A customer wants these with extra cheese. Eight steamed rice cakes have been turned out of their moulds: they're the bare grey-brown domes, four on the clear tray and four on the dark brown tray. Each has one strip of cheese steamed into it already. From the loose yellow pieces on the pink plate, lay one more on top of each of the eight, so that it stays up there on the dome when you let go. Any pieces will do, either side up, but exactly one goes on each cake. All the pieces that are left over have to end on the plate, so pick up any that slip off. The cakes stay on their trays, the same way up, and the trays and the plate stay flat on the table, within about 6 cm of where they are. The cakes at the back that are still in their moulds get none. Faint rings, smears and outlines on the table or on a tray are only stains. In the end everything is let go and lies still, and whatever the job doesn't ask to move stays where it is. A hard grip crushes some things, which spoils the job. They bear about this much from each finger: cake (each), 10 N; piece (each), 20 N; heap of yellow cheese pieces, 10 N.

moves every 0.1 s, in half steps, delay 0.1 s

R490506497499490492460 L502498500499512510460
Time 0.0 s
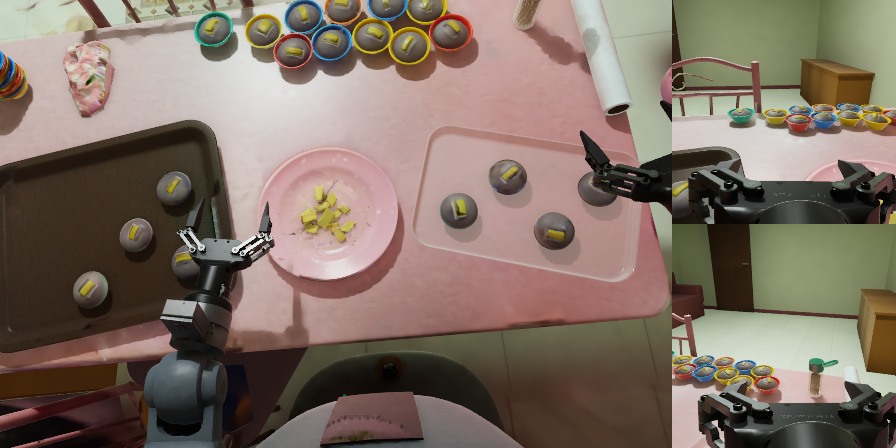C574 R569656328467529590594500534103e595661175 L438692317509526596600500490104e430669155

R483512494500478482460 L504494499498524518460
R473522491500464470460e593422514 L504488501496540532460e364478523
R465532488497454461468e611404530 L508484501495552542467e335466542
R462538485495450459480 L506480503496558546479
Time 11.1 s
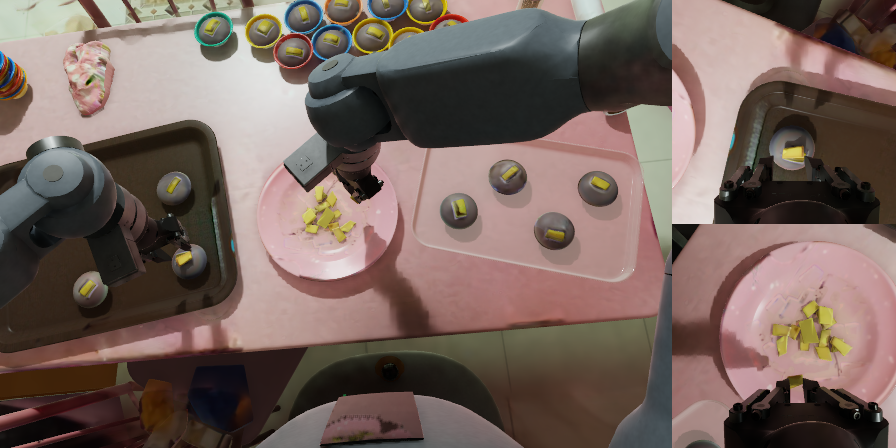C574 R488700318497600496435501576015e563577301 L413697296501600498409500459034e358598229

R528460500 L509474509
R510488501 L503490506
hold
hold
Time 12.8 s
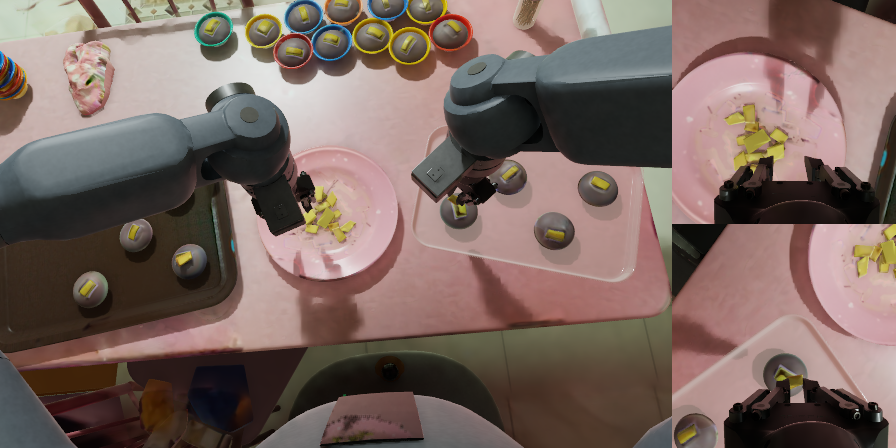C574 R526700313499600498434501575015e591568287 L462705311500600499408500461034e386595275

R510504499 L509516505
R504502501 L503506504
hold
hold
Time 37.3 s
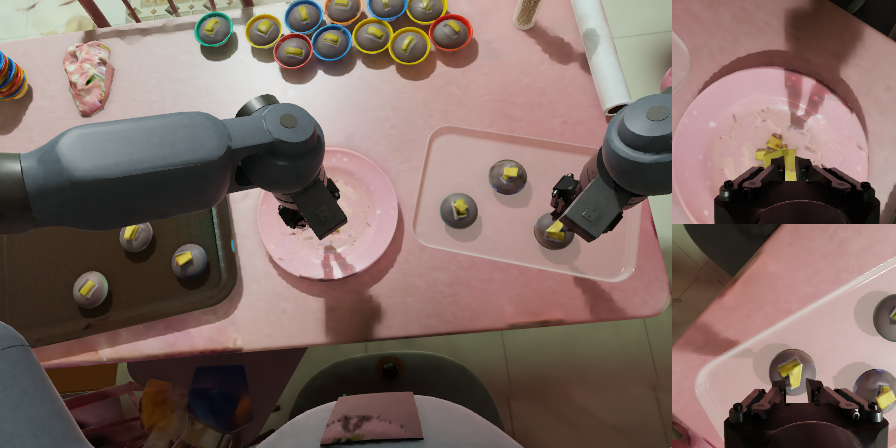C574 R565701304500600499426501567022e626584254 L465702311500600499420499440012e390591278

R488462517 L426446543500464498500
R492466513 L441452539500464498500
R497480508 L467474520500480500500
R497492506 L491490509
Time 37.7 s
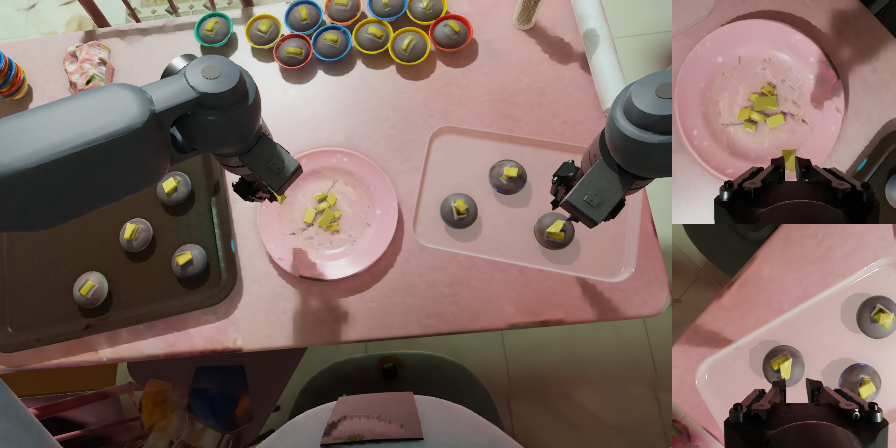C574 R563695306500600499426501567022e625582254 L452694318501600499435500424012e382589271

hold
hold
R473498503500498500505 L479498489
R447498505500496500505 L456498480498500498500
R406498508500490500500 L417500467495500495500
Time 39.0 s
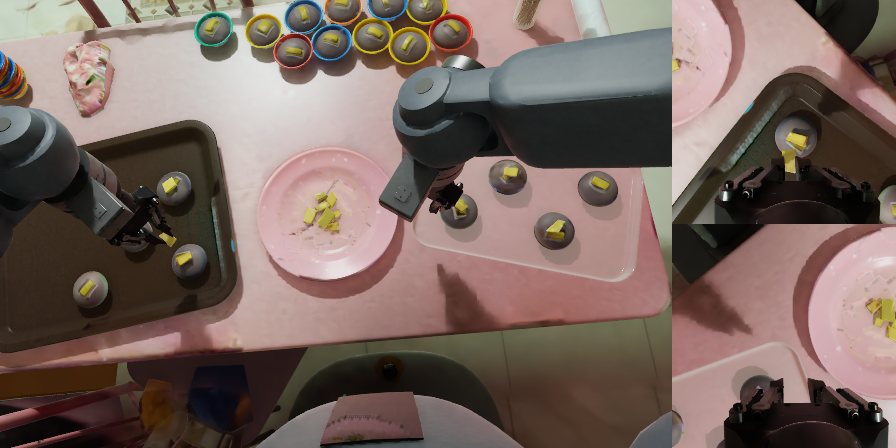C574 R505697310501600499415501552026e582577294 L404695298511599490434500425012e358596227

R369518516502490500500 L386508457495498493500
R371524516500490500500 L386512457495498493500
R371528514500490500500 L384514457495496495500
R387532516500492502500 L398516461495496495500
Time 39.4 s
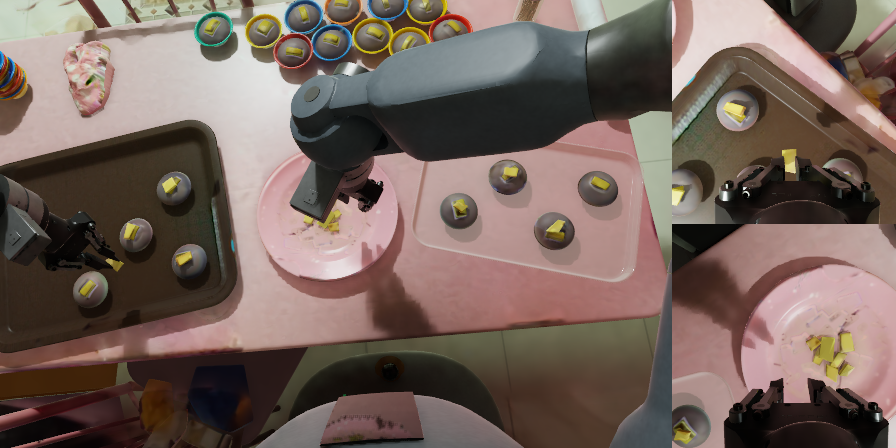C574 R479702313501600499411501545026e559583303 L381697288516598487434500425012e356600213

R404532512500492502500e420558514 L409516468495498495500
R436526512e452556510 L436512478
R453522504500496500500 L456510482
R479510503 L479506489
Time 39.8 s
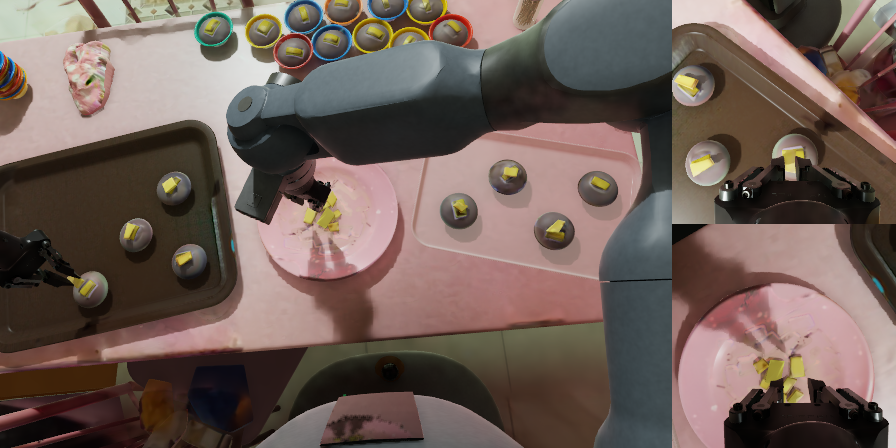C574 R464708315501600499409501541026e546591305 L368699284518597485435500424012e356602208

R494502501e498512502 L491504495
Re506510501
hold
hold
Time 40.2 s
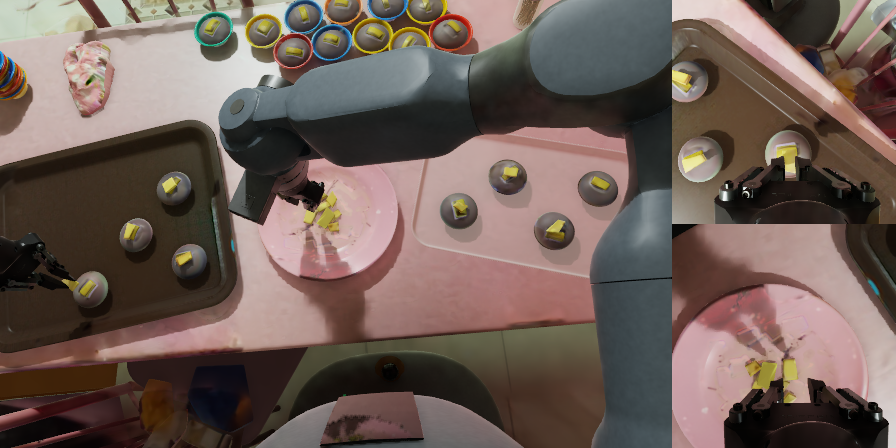C574 R464708315501600499409501540026e544594306 L367700283518597485435500424012e356602208

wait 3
R501516494498498500500 L502514498
R503534488498494500500 L502528496
R503542488500492500500 L505530495
R501538492500494500500e508548503 L504526497
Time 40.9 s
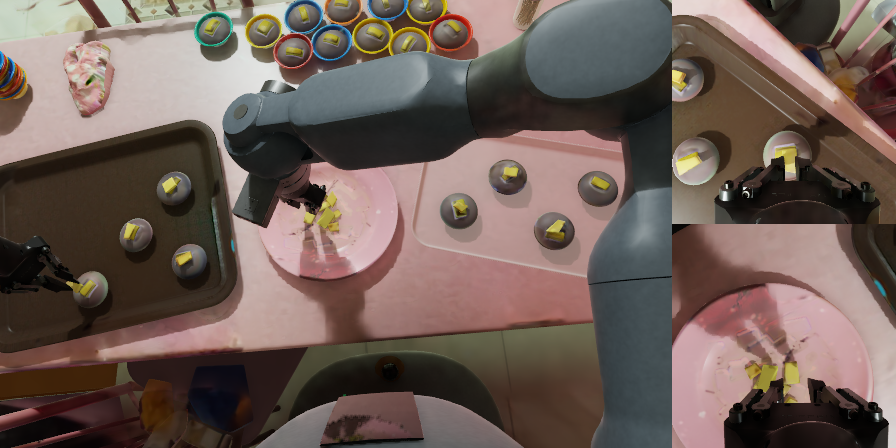C574 R464713314501600499408501538026e544597306 L367704283518597484435500424012e356602208

R499524494e512548502 L504516499
R499516494 L502510498
R498506500500500502495 L502504500500498500514
R498502500500500502495 L502502500500498500510
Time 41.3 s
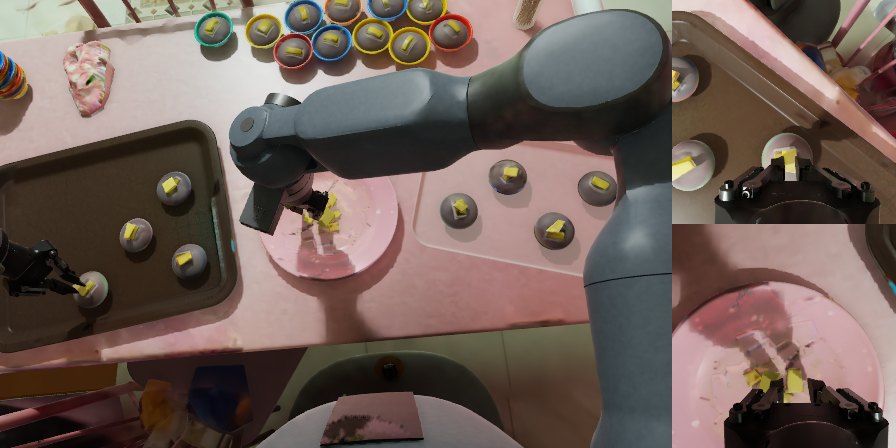C574 R464717313501600499407501537026e545603306 L367706282518597484435500424015e356602209

R498500498500500500494 L502500502500500500507
R498500498498498500494
R498500498498498500494
R498500498500500500494
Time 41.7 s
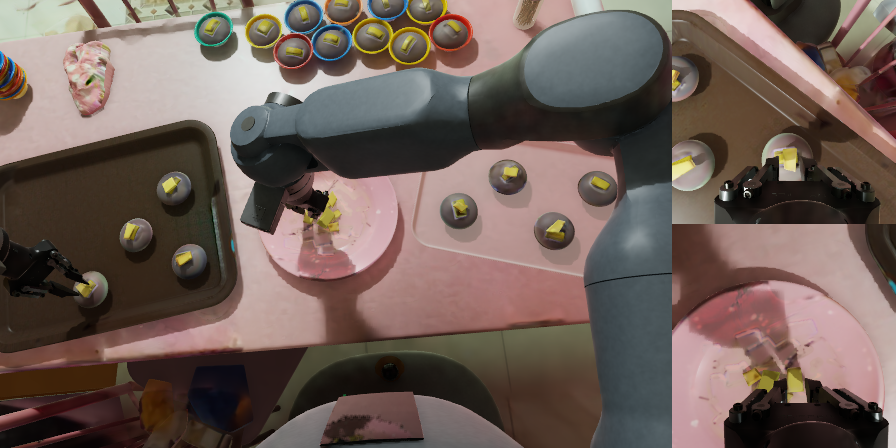C574 R464717314500600499407501537018e545603306 L368706282518597484435499424022e356602209

R499500496500500500494
R498500498500498500495
R500500500500500500495
R500500500500500500507
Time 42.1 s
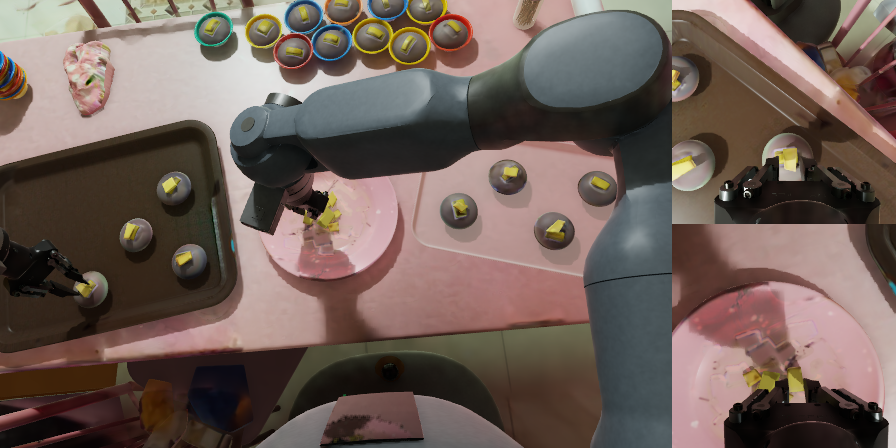C574 R464717313501600499407501537017e546602306 L368706282518597484435500424022e356602209

R504488502 L498490502
R508474503 L498482502
R539446509e555480499 L494456515
R567426514e583466496 L495436524
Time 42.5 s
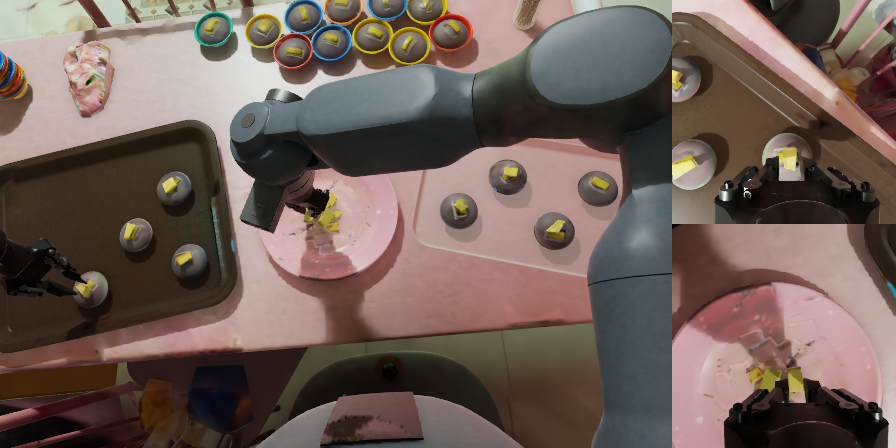C574 R467712313501600499407501537017e551600306 L368703282518597483435499424022e356601209

R584426519500504502500 L495426536
R587432515 L499428538
R579444512 L498440534
R563452508502502500500 L497448526
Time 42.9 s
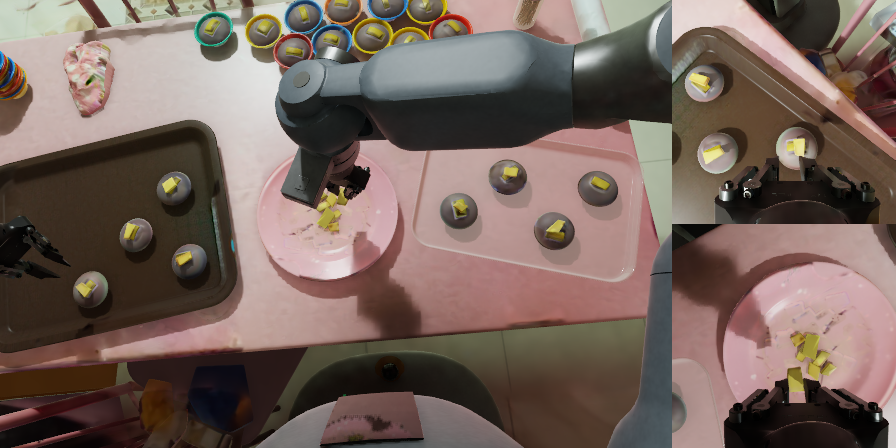C574 R484698317500600498408501539017e566593303 L368689289518597484435500424022e356599212

R532472502e526466487 L494470513
R512490500e502476496 L495488507
hold
hold
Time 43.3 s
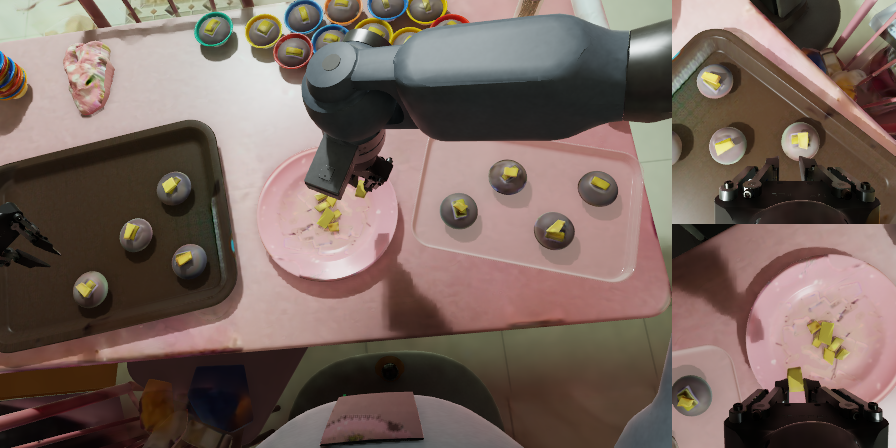C574 R489695318500600499408500540017e572588301 L367686291518597484435499424022e357595214

hold
hold
R526500501
R550500502
R592500506
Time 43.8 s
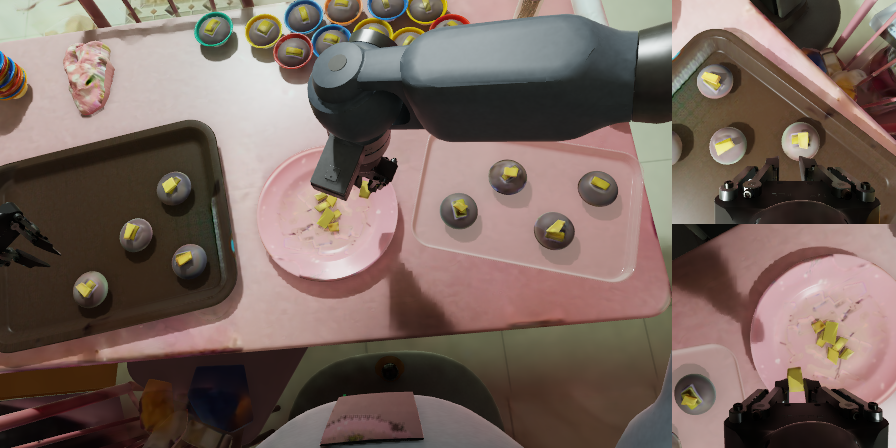C574 R493695318500600499408500540017e578587299 L367686291518597484435499424022e357595214

R614500504e588474457
R628502504e593474447
R627500504
R627502504
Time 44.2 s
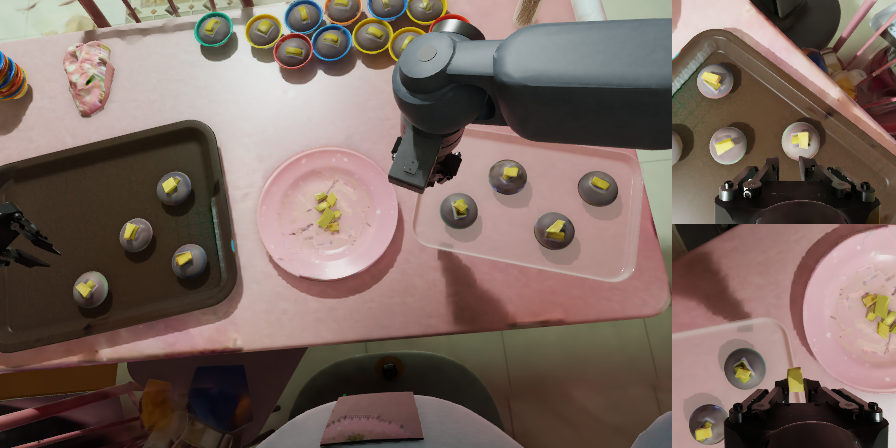C574 R518695319500600499408500539017e595584289 L367686291518597484435500424022e357595214

R625504504
R625504504
R625506504
R625508504500500498500e564504425
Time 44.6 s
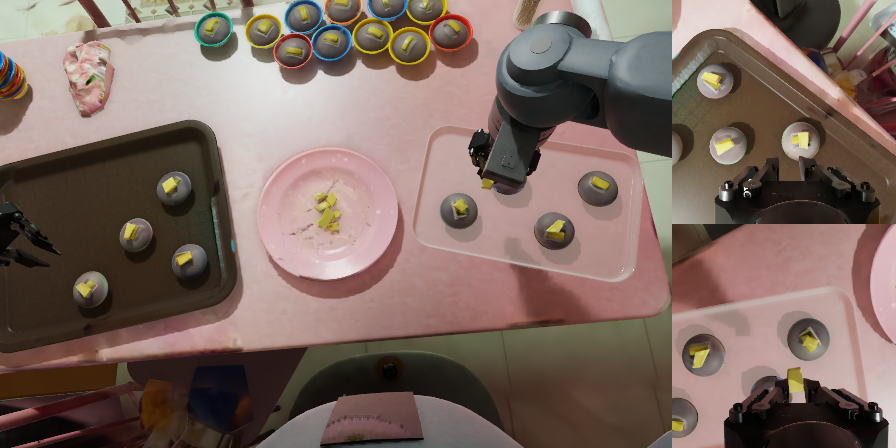C574 R544696320500600499408500539017e612585275 L367686291518597484435500424022e357595214

R627508504e558506427
R626510508
R626512508
R612514506
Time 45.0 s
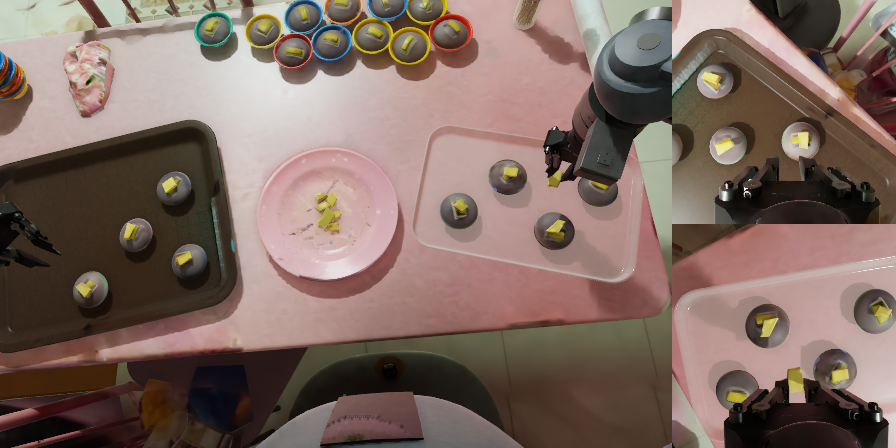C574 R569698321501600499407501538017e623587260 L367686291518597484435500424022e357595214

R598514508
R568512507
R548510504
R522506503
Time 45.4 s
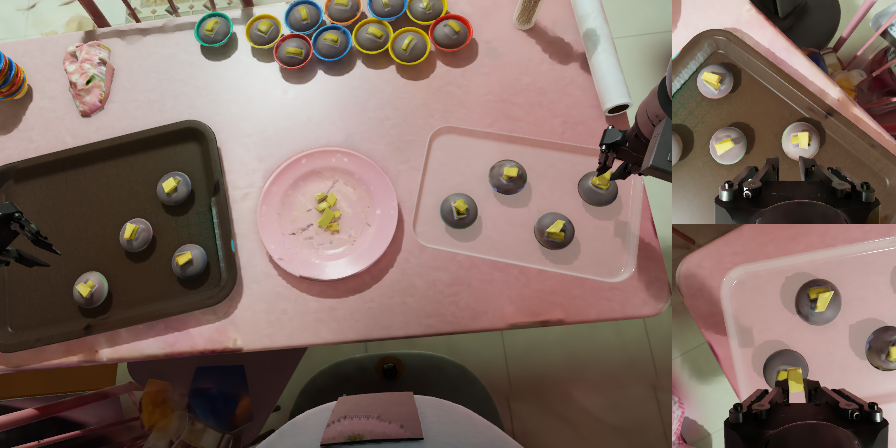C574 R583701322501600499408501538017e628590252 L367686291518597484435500424022e357595214

R510502501
hold
hold
R504514501
R504528499
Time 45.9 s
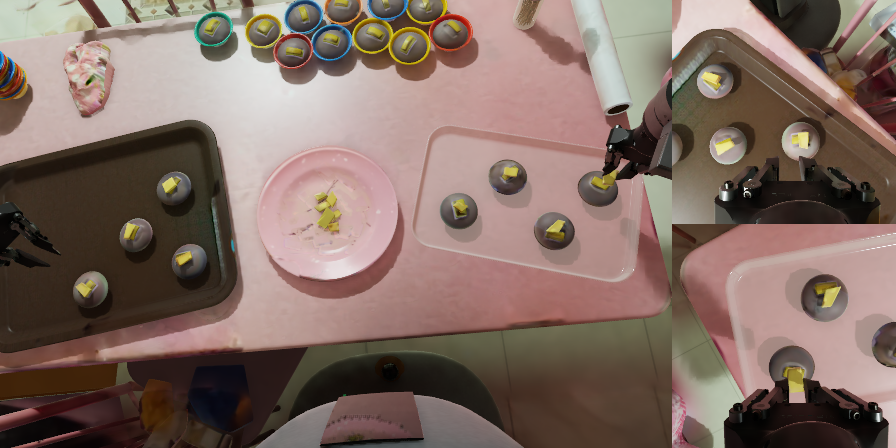C574 R584701322500600500408501539017e628591252 L367686291518597484435500424022e357595214

R502534496
R502530496
R502520498
R504512499
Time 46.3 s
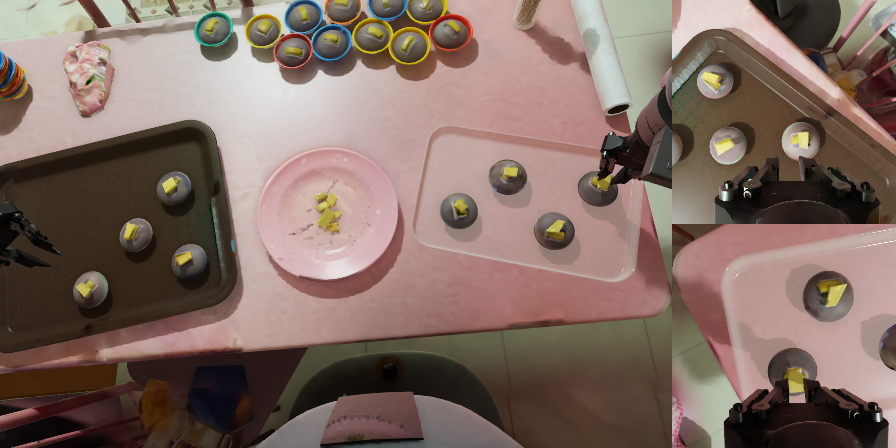C574 R585707321500600499408501539017e628591253 L367686291518597484435500424022e357595214

R502506502500502500514
R502504500500502500510
R502502500498500500507
hold
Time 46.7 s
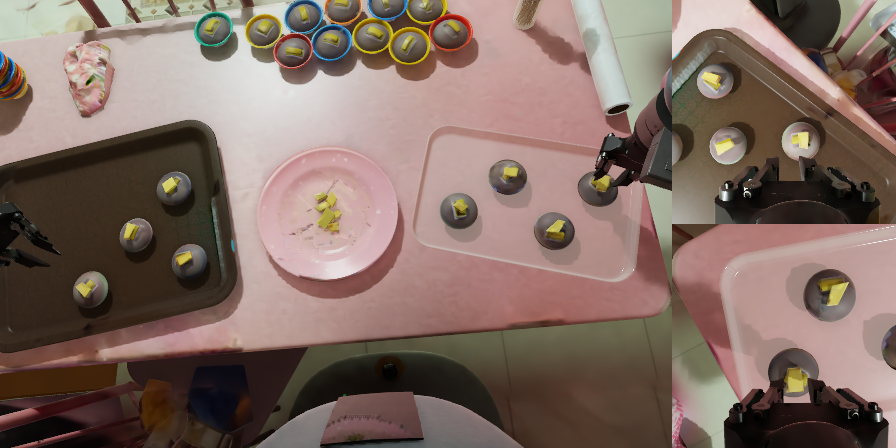C574 R585707322500600499408501539027e627591253 L367686291518597484435500424022e357595214

hold
hold
R500488500
R500474500
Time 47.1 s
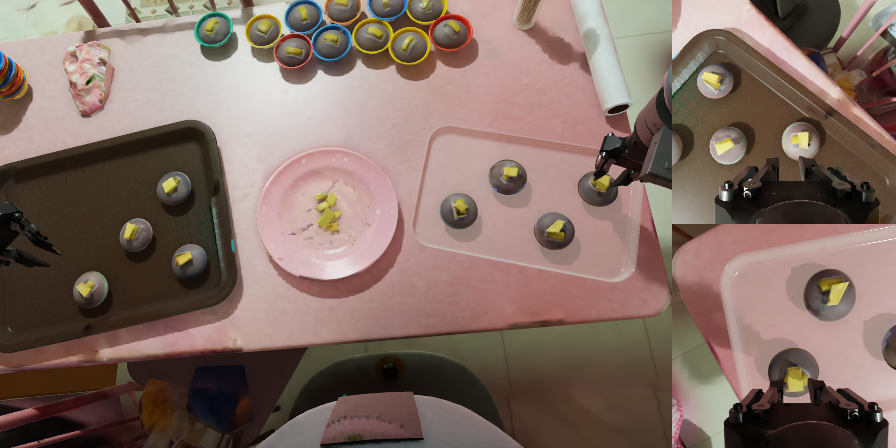C574 R585707321501600498408502539027e627591253 L367686291518597484435500424022e357595214

R492434517
R484404528
R483404538
R488422535
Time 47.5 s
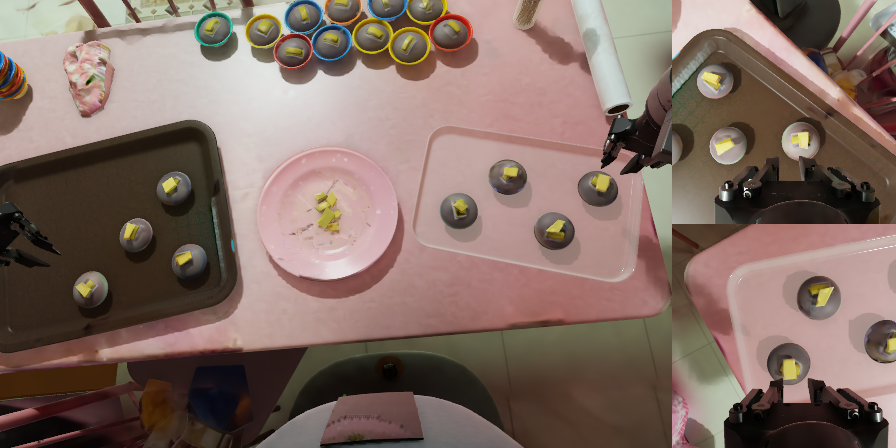C574 R583692325500600498408501539027e627588253 L367686291518597484435500424022e357595214

R493456521e491474507
R497482512e496482503
hold
hold
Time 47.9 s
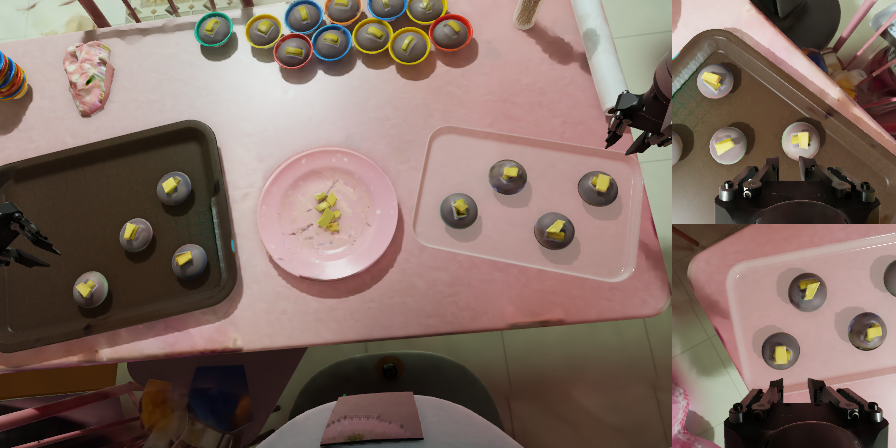C574 R582687327501600498408502539027e626585254 L367686291518597484435500424022e357595214

R498498502
R498498502
hold
hold
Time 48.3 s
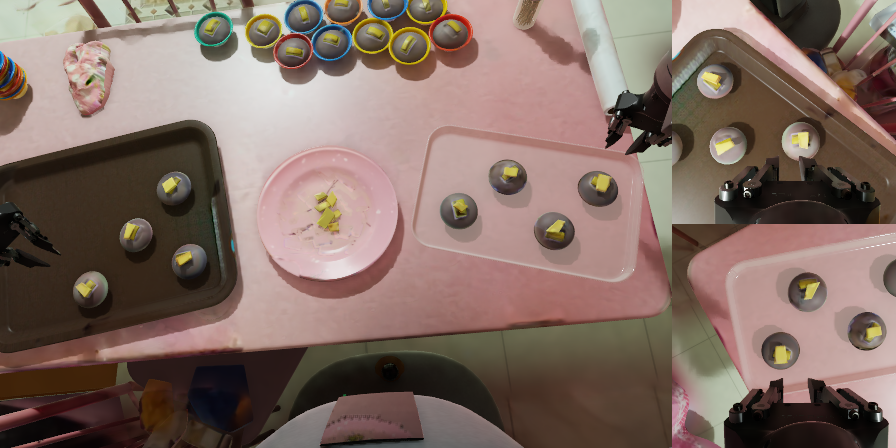C574 R582687327501600498408501539027e626585254 L367686291518597484435500424022e357595214

hold
hold
hold
hold
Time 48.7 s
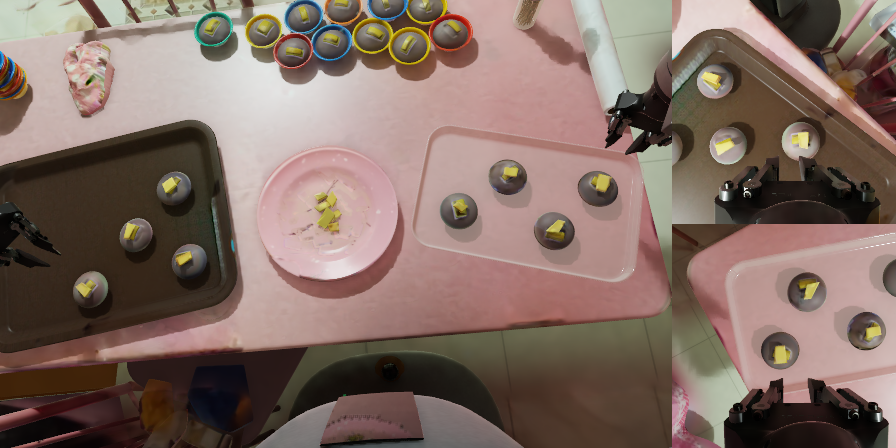C574 R582687327501600498408501539027e626585254 L367686291518597484435500424022e357595214

hold
hold
hold
hold
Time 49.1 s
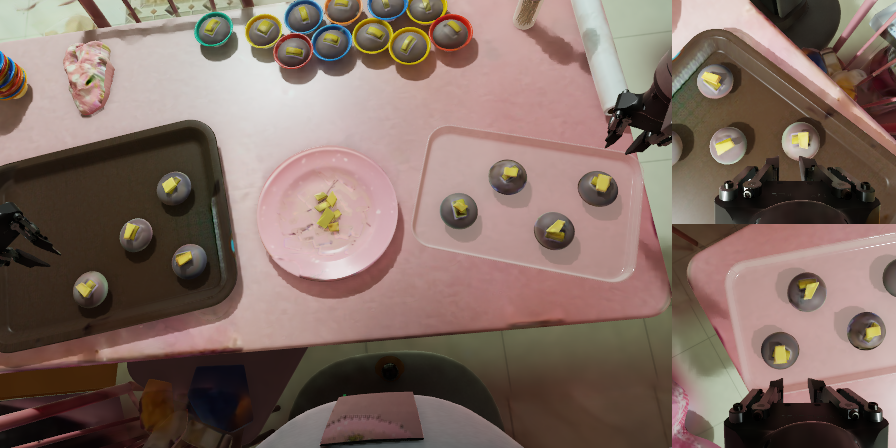C574 R582687327501600498408501539027e626585254 L367686291518597484435500424022e357595214

done
